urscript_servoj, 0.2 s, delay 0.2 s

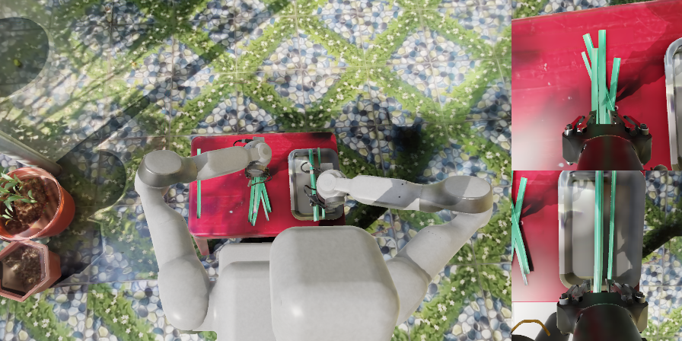R joints 13 40 -83 112 144 -20 60, 320 -171 88, -1 0 -100, 4 -100 0, 28. L joints -14 -70 85 -79 -152 25 -53, 441 58 30, 0 -1 -100, -8 -100 1, 23. Camera 47 56 1433, 29 0 -96, -2 -100 -1
servoj([0.2257, 0.7012, -1.4525, 1.9524, 2.5104, -0.3449, 1.0515]) # right
rq_move(172) # right
servoj([-0.2371, -1.2172, 1.4876, -1.3770, -2.6454, 0.4303, -0.9191]) # left
rq_move(187) # left

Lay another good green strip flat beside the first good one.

rq_move(173) # right
servoj([-0.1854, -1.2210, 1.4509, -1.3431, -2.6034, 0.4460, -0.9252]) # left
rq_move(186) # left
